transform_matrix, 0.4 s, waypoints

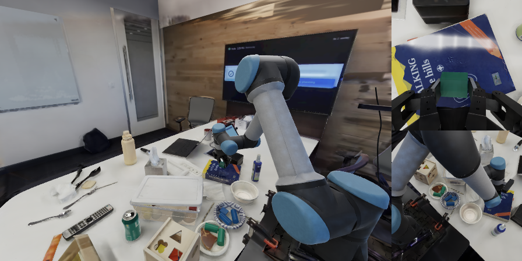R 549 -273 112, 1 -30 -95, -100 0 -1, 39. Camera 100 526 684, 61 -71 -36, -75 -66 1
matrix: -0.003 -1.000 0.015 0.549 -0.953 -0.002 -0.304 -0.273 0.304 -0.015 -0.952 0.112; gripper: 0.039

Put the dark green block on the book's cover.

matrix: -0.004 -1.000 0.016 0.549 -0.953 -0.001 -0.304 -0.272 0.304 -0.017 -0.953 0.084; gripper: 0.000
